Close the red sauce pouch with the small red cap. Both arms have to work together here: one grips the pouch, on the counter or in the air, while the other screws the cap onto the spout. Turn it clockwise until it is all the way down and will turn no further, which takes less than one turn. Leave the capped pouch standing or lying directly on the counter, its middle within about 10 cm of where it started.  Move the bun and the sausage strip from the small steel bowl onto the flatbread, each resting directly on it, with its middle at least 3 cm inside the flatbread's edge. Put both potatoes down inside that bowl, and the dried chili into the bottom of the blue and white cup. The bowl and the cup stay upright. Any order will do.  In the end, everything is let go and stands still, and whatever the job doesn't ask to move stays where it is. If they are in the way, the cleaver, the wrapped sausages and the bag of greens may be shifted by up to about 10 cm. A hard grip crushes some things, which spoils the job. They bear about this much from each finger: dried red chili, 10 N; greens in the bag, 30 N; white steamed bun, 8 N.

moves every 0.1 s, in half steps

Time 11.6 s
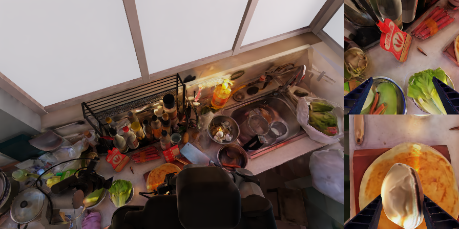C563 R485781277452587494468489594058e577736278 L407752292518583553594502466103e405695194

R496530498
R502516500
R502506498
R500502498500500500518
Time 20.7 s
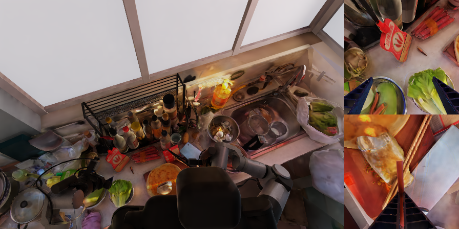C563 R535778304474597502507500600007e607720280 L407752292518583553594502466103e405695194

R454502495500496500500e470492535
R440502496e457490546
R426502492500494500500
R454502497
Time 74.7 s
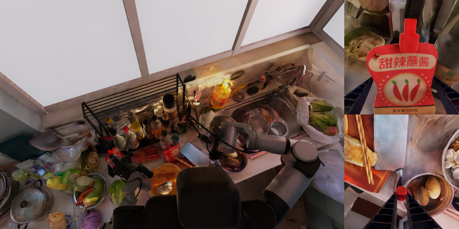C563 R553756318493600506558499581016e613674294 L407782321430544556562498578103e428740223

L496504500
hold
hold
hold
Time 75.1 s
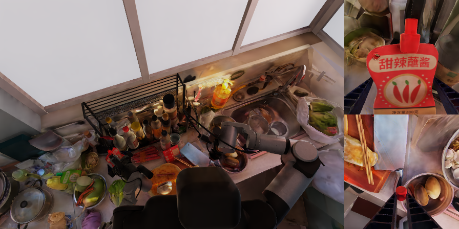C563 R553756318493600506558499581016e613674294 L407782321430544557562498578103e428740223

L500502500500500500477
L500502500500500500477
L500500500500500500487
L500500500500500500495
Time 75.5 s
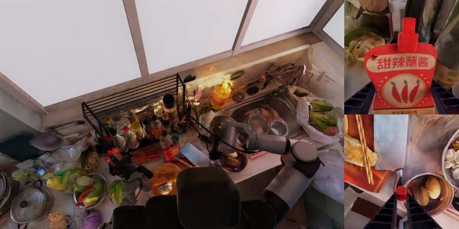C563 R553756318493600506558499581016e613674294 L407783321430544557562498578085e428740223

hold
hold
L500500500500500500506
L500500500500500500490
hold
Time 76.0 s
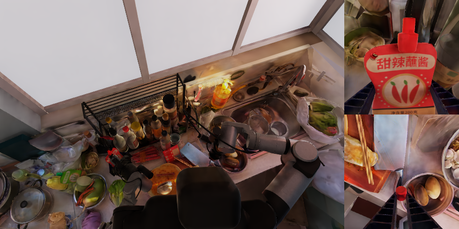C563 R553756318493600506558499581016e613674294 L407783321430544557562498578083e428740223

L500500500500500500460
L500500500500500500460
L500500500500500500460
L500500500500500500460
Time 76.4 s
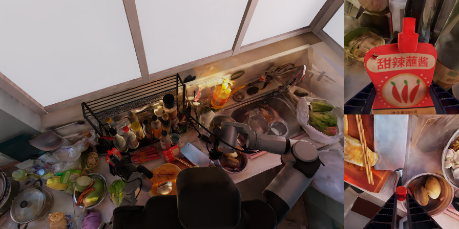C563 R553756318493600506558499581016e613674294 L407783321430544557562498578080e428740223

L500500500500500500460
L502488498
L504476496
L504466498
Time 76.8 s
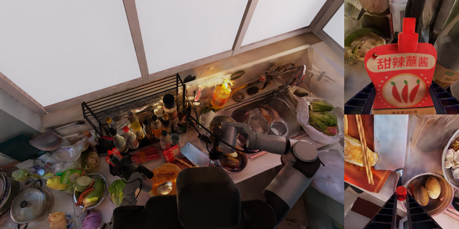C563 R553756318493600506558499581016e613674294 L408780320430544556562498578080e428740223

L502466498
L502466498
L500476500
L500476502
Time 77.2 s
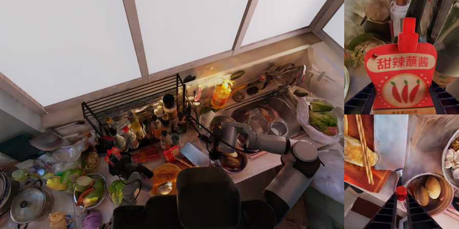C563 R553756318493600506558499581016e613674294 L408775320430544556562498578080e428739223

L502472498
L504466500
L502464500
L502464500
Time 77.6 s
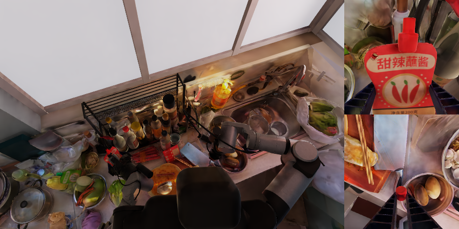C563 R553756318493600506558499581016e613674294 L409770319430544556562499578080e427739223

L502474502
L500486504
L498492504e510504499
L498494502e510504499
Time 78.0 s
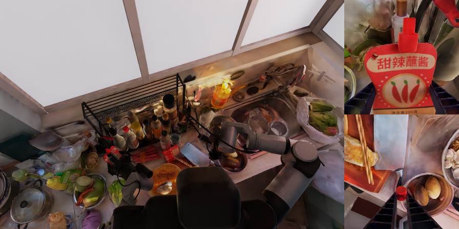C563 R553756318493600506558499581016e613674294 L409768319430544556562498578080e428739223

L500496500
L498496502
L500496502
hold
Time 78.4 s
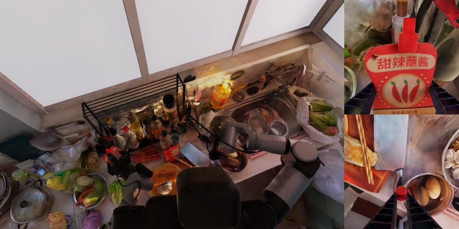C563 R553756318493600506558499581016e613674294 L409768319430544556562498578080e428740222

hold
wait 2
L509492513504506502490e496498504
L536470542513524511490e477488504
L581450571522550520490e453476505
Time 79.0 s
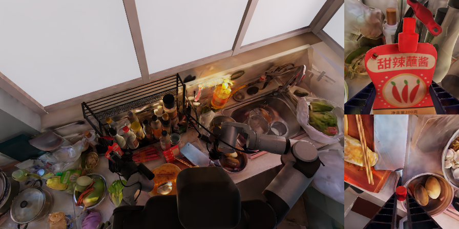C563 R553756318493600506558499581016e613674294 L414763325435535568572497570080e425738223

L635446579526574525490e437462505
L683460554524590525490e427450506
L712488508514598520490e427442508
L712522456502596516490e431438509
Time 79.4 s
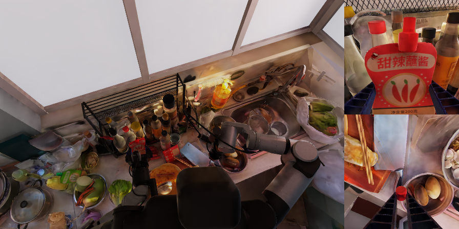C563 R553756318493600506558499581016e613674294 L447755334479516596598502521080e412729224

L684542419495586512490e441440508
L637550406487568507490e455448505
L578536430489542505490e474466503
L527516469496516502490e490486501
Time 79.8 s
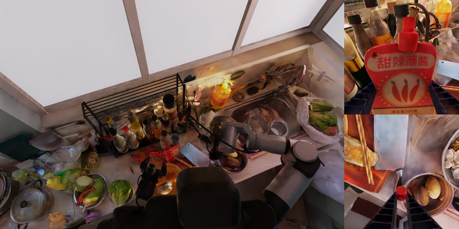C563 R553756318493600506558499581016e613675294 L476763318527521594595508471080e403719225

L505504494
hold
L498504500
L498504498
L498504498
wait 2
R490506495498496504490e500506500
R464516482495490514490e500520502
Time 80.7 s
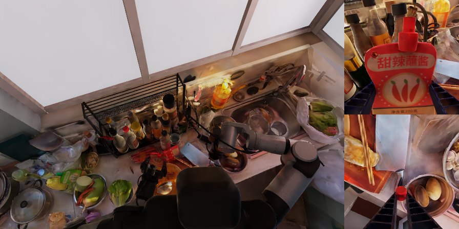C563 R551757318490599505556501583016e613676294 L476763318527521594595508470080e403719226

R428530462489482527490e500540500
R391536442483474542490e498560498
R367530430482470554490e499578492
R351516428485474565490e500592482
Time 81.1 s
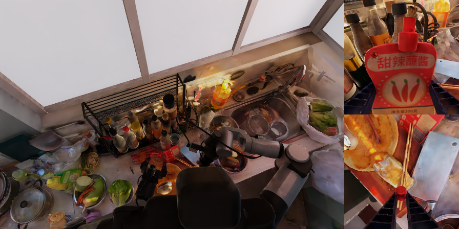C563 R527762306459591490534525590016e613689293 L476764317527521594595508471080e403719226

R342492431488480573490e501600468
R347468446494490580490e501604456
R360446473500502580490e502604442
R385432500504514577490e499600432
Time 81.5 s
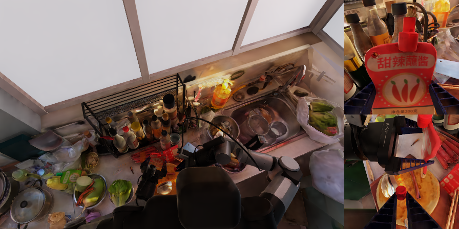C563 R496754298417554486509538592016e613709284 L476764317527521594595508471080e403719226

R416424529509524569490e498590423
R450432551510532559490e496576419
R479442564511536547490e496562423
R501460564508536535490e495548431
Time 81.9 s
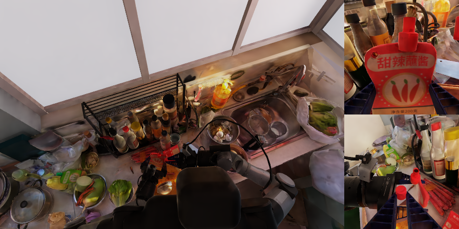C563 R486740308402517509515534593016e612723269 L476764317527521594595508471080e403719226

R510472553508530523490e496534445
R511488533503518512490e497518468
R505494513501506506490e499506486
R504500504
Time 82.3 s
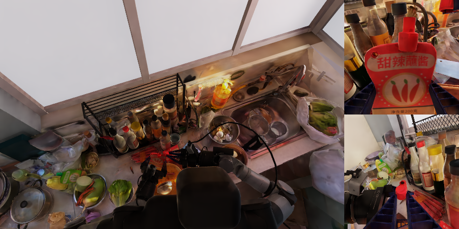C563 R488737314402508520522534592016e611727263 L476764317527521594595508471080e403719226

hold
hold
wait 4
R487494505
R477490510500500498490
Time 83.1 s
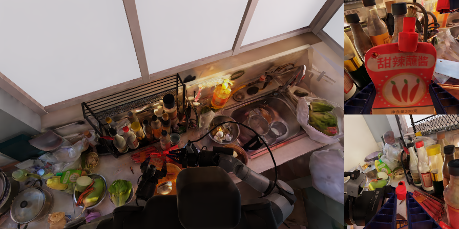C563 R487737315403508521522534591016e611727264 L476764317527521594595508471080e403719226

R479490506
R483494504
R481496504
R481494504500498498490
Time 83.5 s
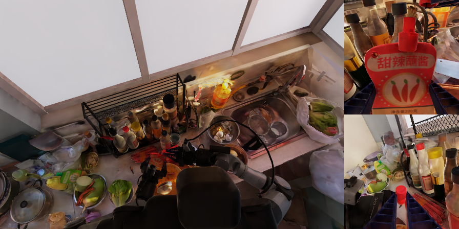C563 R483735317403509520522534591016e609727268 L476764317527521594595508471080e403719226

R488496503
R490498501
R488502501
R486500501
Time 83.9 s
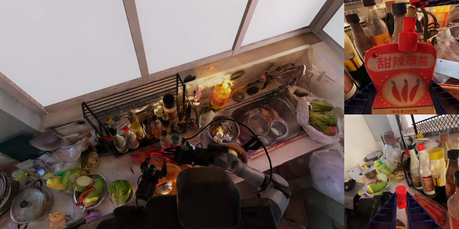C563 R481735317402510520522534592016e607727270 L476764317527521594595508471080e403719226

R488500501
R490500501
R494500501
hold
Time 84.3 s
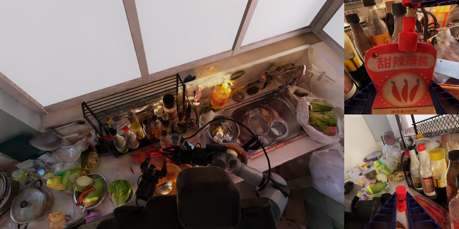C563 R480735317402510520522534592016e606727271 L476764317527521594595508471080e403719226

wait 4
R498504498
R496508496498500498490
R496512496
R497510494500498496490
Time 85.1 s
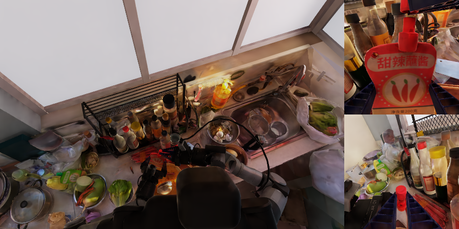C563 R479737317403511520522534591016e606727272 L476764317527521594595508471080e403719226

R498508496
R498508498
R498510498
R498510496
